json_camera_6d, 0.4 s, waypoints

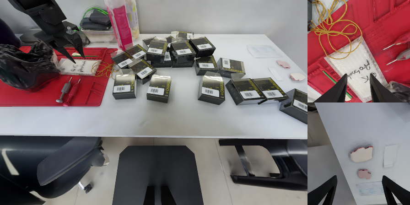R 581 -137 324, 2 33 94, -99 -12 7, 71. L -286 -169 364, 2 49 87, -55 73 -40, 36. Base. Camera 299, 0 -49 -87
{"right": {"position": [0.581, -0.137, 0.324], "rotation": [-0.138, 0.935, -0.326, -0.990, -0.123, 0.065], "gripper": 0.071}, "left": {"position": [-0.286, -0.169, 0.364], "rotation": [0.834, 0.471, -0.287, -0.551, 0.731, -0.402], "gripper": 0.036}, "base": [0.000, 0.000, 0.000]}

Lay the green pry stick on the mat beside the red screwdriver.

{"right": {"position": [0.580, -0.137, 0.324], "rotation": [-0.138, 0.935, -0.326, -0.990, -0.123, 0.065], "gripper": 0.072}, "left": {"position": [-0.305, -0.221, 0.411], "rotation": [0.993, 0.092, -0.068, -0.114, 0.873, -0.475], "gripper": 0.037}, "base": [0.000, 0.000, 0.000]}
